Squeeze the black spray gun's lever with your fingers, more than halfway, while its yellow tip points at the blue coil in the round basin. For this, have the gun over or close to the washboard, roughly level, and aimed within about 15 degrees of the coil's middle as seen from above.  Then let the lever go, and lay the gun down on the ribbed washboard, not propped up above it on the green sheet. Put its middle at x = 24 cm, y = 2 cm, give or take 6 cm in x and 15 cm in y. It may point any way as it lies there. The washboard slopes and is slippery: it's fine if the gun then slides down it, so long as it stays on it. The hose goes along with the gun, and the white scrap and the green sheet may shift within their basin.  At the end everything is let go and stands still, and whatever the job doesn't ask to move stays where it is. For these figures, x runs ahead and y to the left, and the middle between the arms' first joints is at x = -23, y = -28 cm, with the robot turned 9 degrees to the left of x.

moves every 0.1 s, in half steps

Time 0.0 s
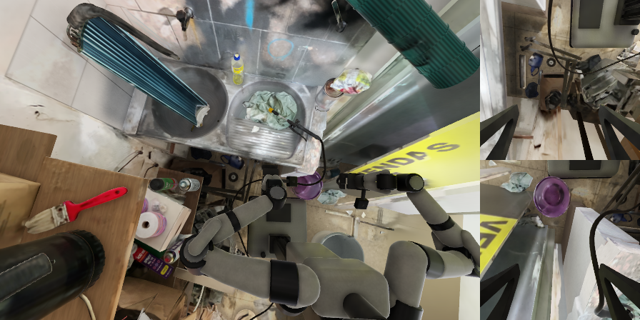C582 R610722258497600502400497505089e668666194 L521722256501600498496498400089e464635206

L500502509e502504505
L502510528505502503500e506512516
L506520561513506504500e513524533
L512528588518508504500e521536548
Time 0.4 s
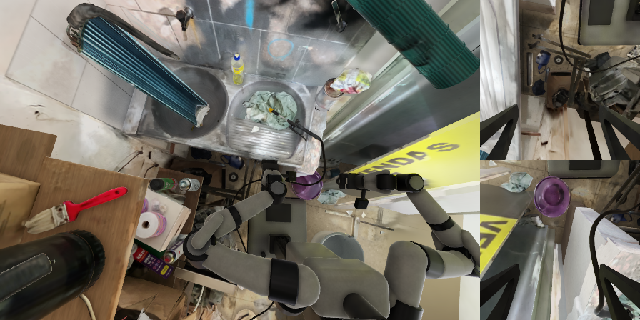C582 R610722258497600502400497505089e668666194 L520725265499600504495504400089e466638210

L521532613522510506500e529546559
L531532627527512509500e541552567
L546532634530516508500e552556570
L560530632528516507500e563556571
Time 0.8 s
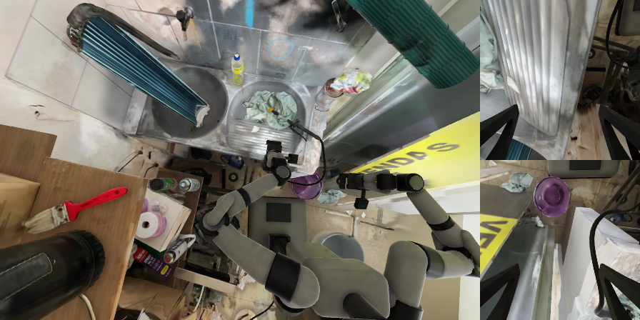C582 R610722258497600502400497505089e668666194 L524731292492597524486523404089e474648223

L568524629527516509500e573554569
L579516621527516509500e580550564
L584512606525516508500e583544554
L583506590523514507500e581536544
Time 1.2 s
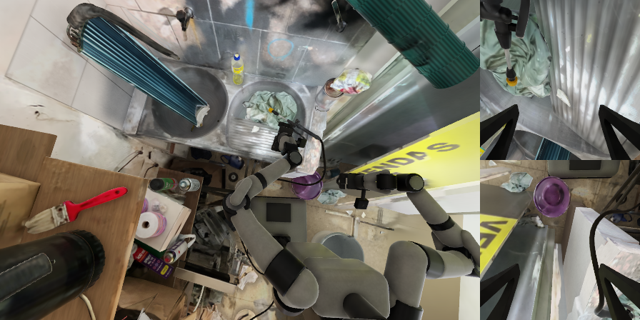C582 R610722258497600502400497505089e668666194 L537734317488589543474539412089e489657235

L578502574519512507500e575530537
L568500556515510505500e565522527
L555498538512508503500e549516517
L535500519505506503500e529510510
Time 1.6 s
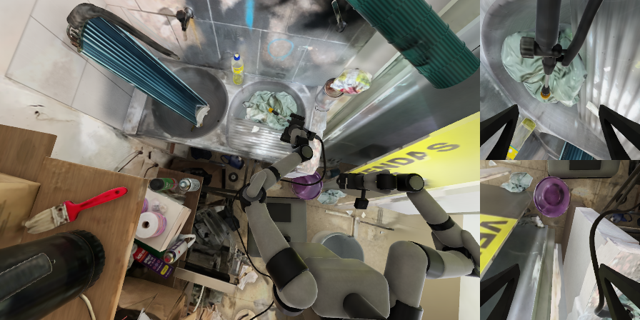C582 R610722258497600502400497505089e668666194 L548734328487584553467547418089e501661240

L515502505e512504503
L503502499
hold
hold
hold
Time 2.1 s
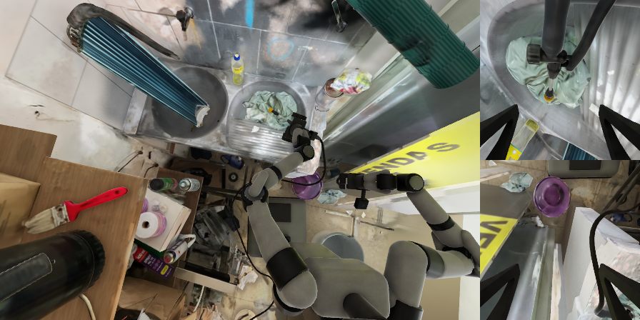C582 R610722258497600502400497505089e668666194 L549734329487583554466547419089e502661240

L495512511502506492460
L491522522502514483460
L474532525500512482467
L466538524498512481487
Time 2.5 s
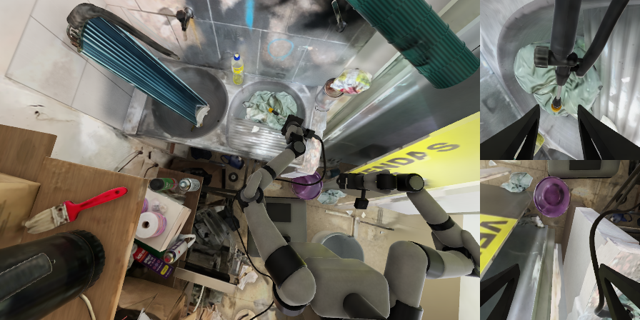C582 R610722258497600502400497505089e668666194 L549737334503583556463553423040e499664239

L477536524499514479500
L481532524499514479500
L482532523499514479500
L486532524501514480500
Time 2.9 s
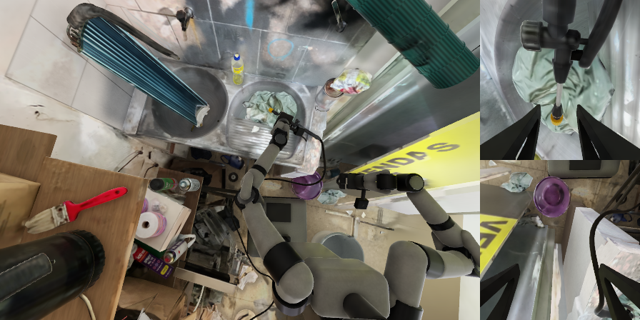C582 R610722258497600502400497505089e668666194 L543742340521581555464558427039e499668238

L497520512501508489500
L510518507499506493500
L515516514500508491500
L506520516500506491500
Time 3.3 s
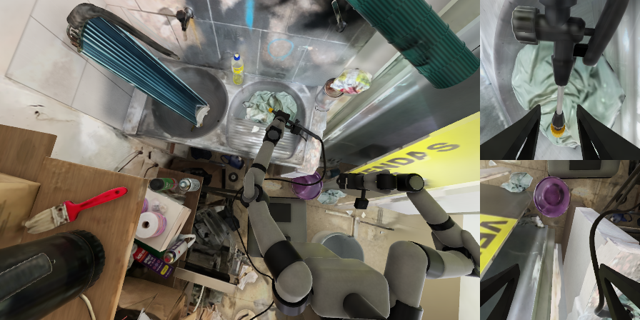C582 R610722258497600502400497505089e668666194 L543746343528580554464561429039e503670240

L505520507
L512516503
L518510504
L514506507
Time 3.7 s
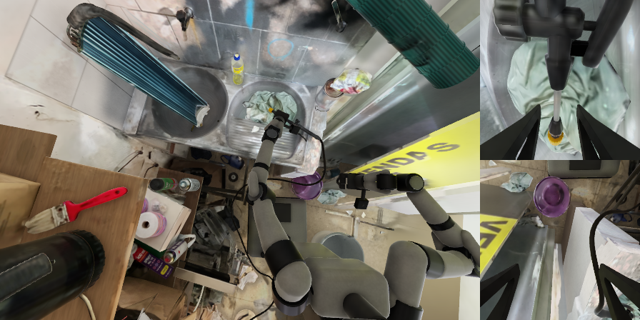C582 R610722258497600502400497505089e668666194 L544749345530579553464561429039e509671242

L508508506
L507512504
L510512503
L512508499
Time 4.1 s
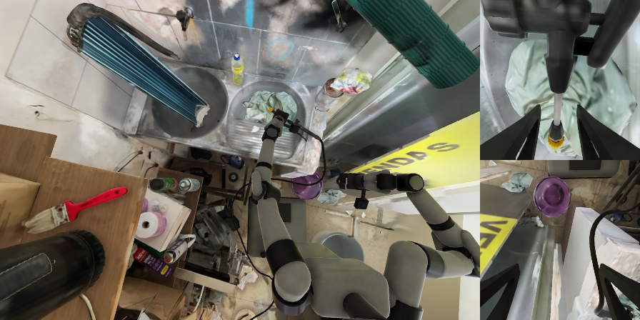C582 R610722258497600502400497505089e668666194 L544750346529579553464561429039e512671243

L510504498
L504500500
L505502498
hold
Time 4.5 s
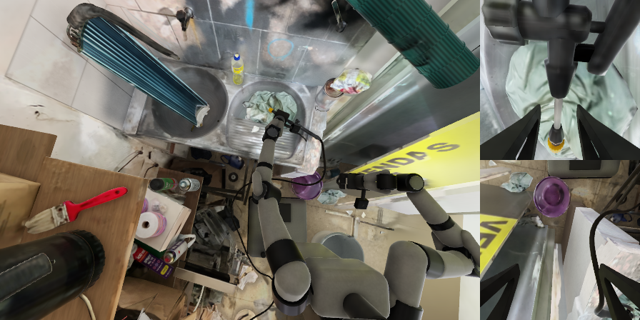C582 R610722258497600502400497505089e668666194 L544750346530579553464561429039e513671243

hold
L500500500500500500460
L503500499500500500460
L502500501500500500477
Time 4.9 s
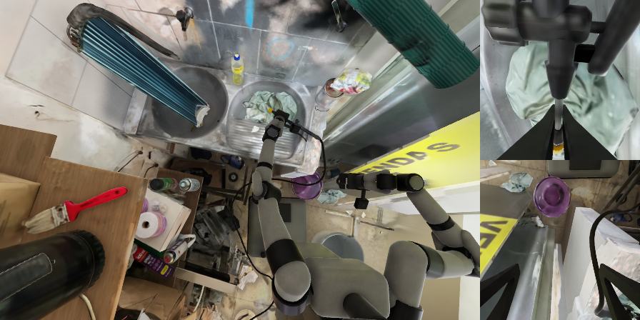C582 R610722258497600502400497505089e668666194 L544751346530579553464561429007e513671243

L500500500500500500493
L503500499500500500494
L503500499500498500494
hold
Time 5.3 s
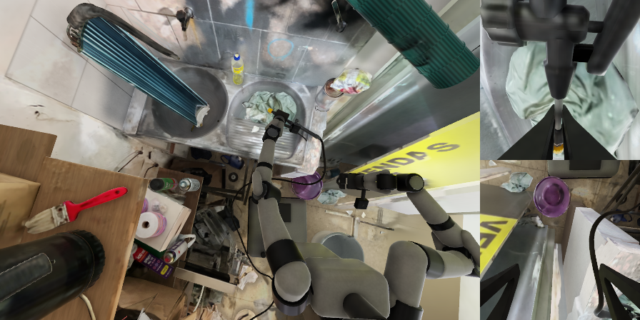C582 R610722258497600502400497505089e668666194 L544751346529579553464561429007e512671243

hold
L503484499
L503468499
L503446504
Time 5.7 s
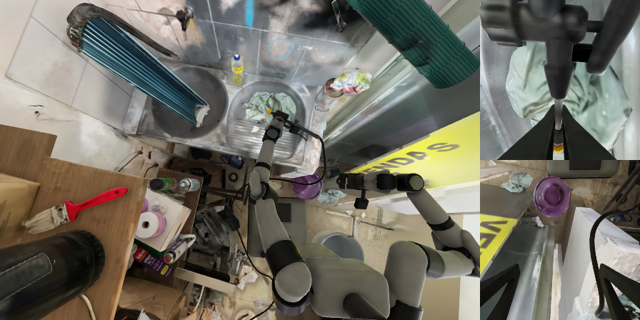C582 R610722258497600502400497505089e668666194 L543749344528580553465560428007e509670242

L505430507
L507440512
L501468512
L489496504
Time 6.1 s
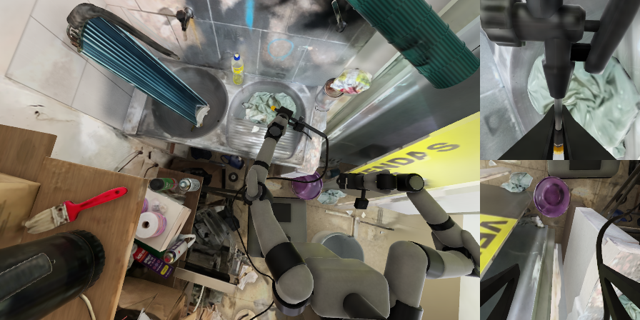C582 R610722258497600502400497505089e668666194 L547741345531579553464562430007e505667242

L490498502
L490498502
L490498502
L492496503
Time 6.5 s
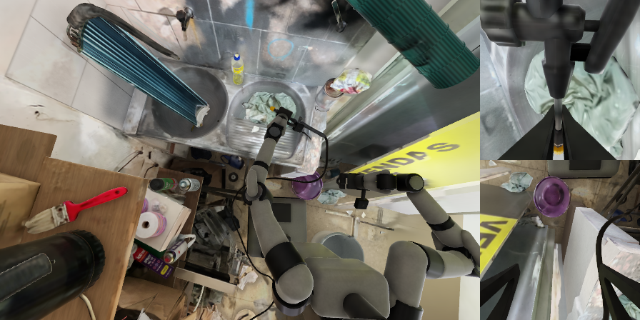C582 R610722258497600502400497505089e668666194 L546742345530579553464561429007e505667242

L494496504
L498496504
hold
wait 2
L488496501e492498498
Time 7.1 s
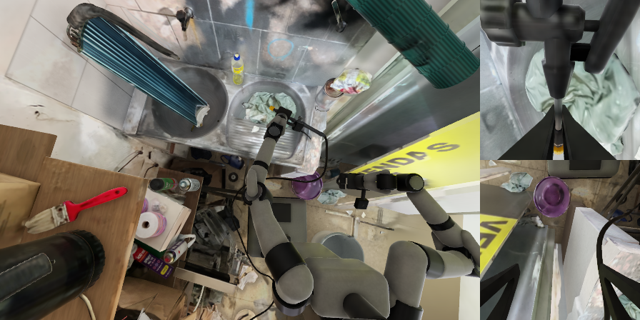C582 R610722258497600502400497505089e668666194 L545741345530579553464561429007e504666241

L459490498504498506494e470490492
L419482492506492514494e443480481
L384476483506488519494e421470470
L366480464504486520494e408462460
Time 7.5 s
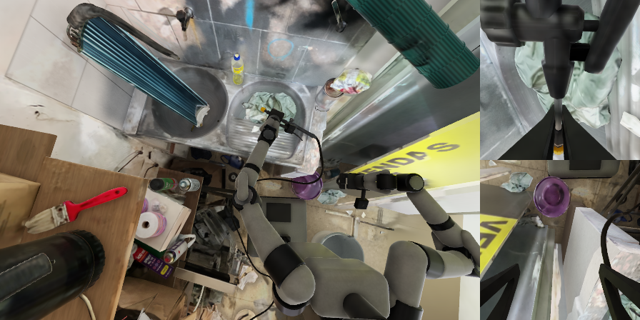C582 R610722258497600502400497505089e668666194 L530739342519580556461559429007e494662237

L355488440501484521494e407452450
L362498422497482519494e414448444
L379504414493482514494e427452444
L405500425493484510494e445458453
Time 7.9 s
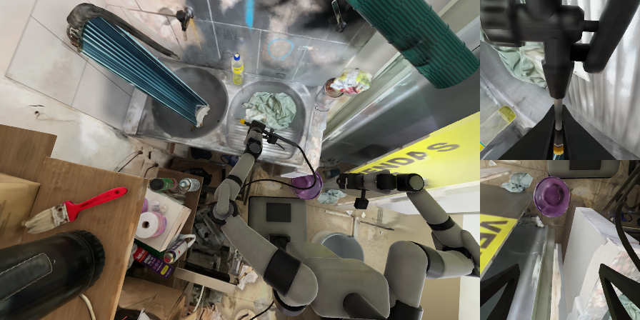C582 R610722258497600502400497505089e668666194 L505739325503584554463551422007e478653227

L441498451496490507494e467472468
L475494483e486488487
L498494499
L505496503
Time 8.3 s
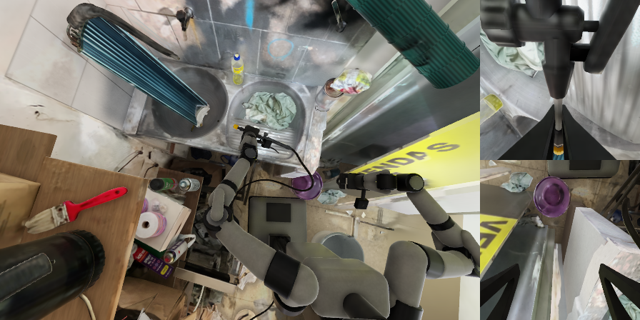C582 R610722258497600502400497505089e668666194 L499739321498585553465549420007e475650224

L504498502
L504500502
hold
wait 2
R498500504e499502502
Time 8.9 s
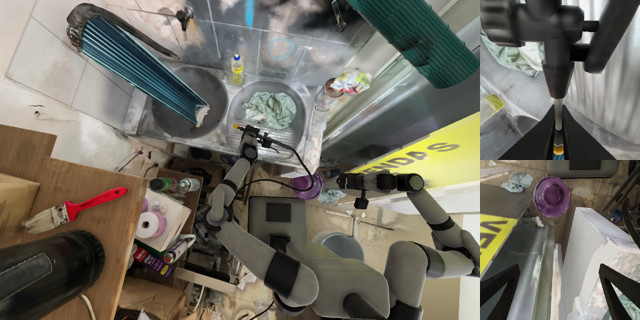C582 R610722258497600502400497504089e668667194 L499739321498585553465549420007e475650224

R492502516505502504500e496506507
R482502536508502511500e491512513
R472504553511502514500e485518526
R457502566514500518500e478522536
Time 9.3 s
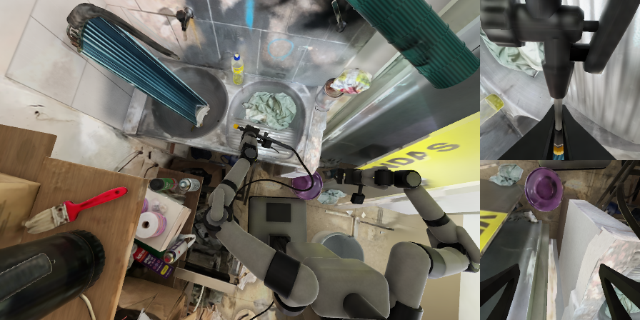C582 R606724265491599507401490506089e666669197 L499739321499585553465549421007e475650224

R441498576517498520500e473522547
R426498582519494520500e466520557
R410496583520488519500e457516566
R394494580521480517500e448508575
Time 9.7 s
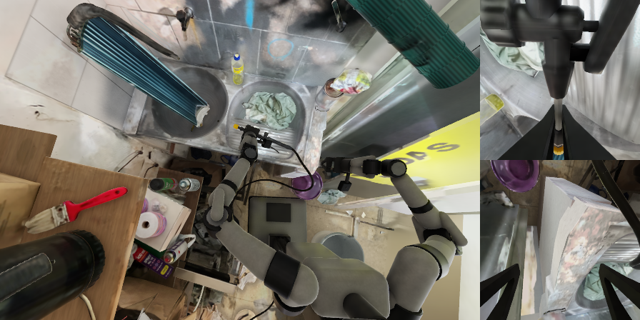C582 R591726280478596517403478498089e658673208 L499739321499585553465549421007e475650224

R379490570522474515500e440498582
R369490558520466510500e432488585
R364492547521460502500e424476587
R361494534524454496500e417464584
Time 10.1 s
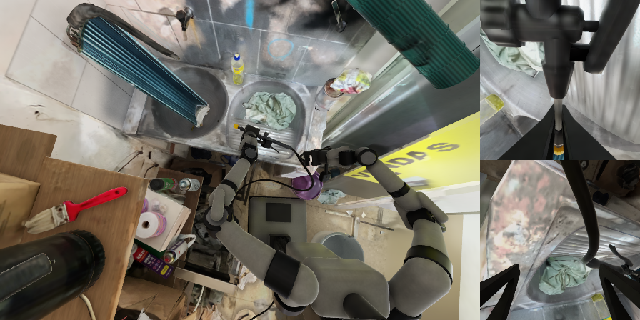C582 R565727290469592523407476471089e644670225 L499739321499585553465549421007e475650224

R368496520524450492500e411454577
R386498511524448483500e408446569
R403500506525446477500e407440559
R421500506524446474500e407438548
